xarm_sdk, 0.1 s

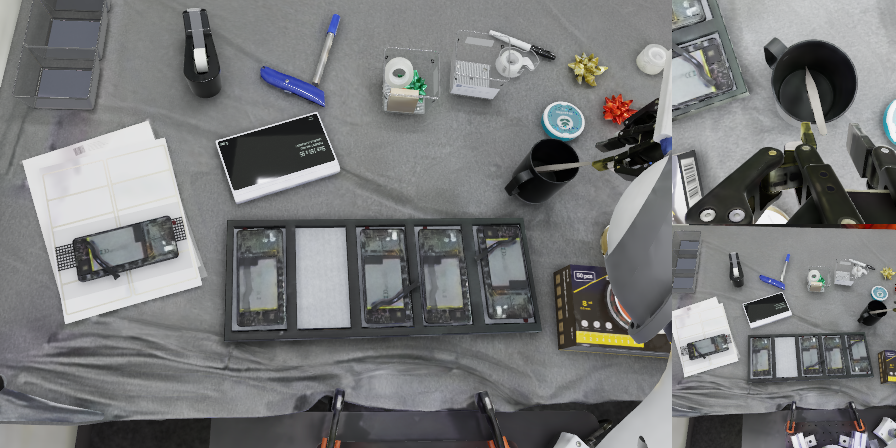R 554 -287 154, 17 43 -89, 94 -34 2, 31. Camera 154 182 899, 35 -7 -93, -1 -100 7
arm.set_servo_cartesian([553.5, -287.0, 154.2, 179.0, -27.4, 70.6])
arm.set_gripper_position(300)

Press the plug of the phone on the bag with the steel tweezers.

arm.set_servo_cartesian([550.6, -293.2, 149.6, 180.1, -26.8, 69.2])
arm.set_gripper_position(312)
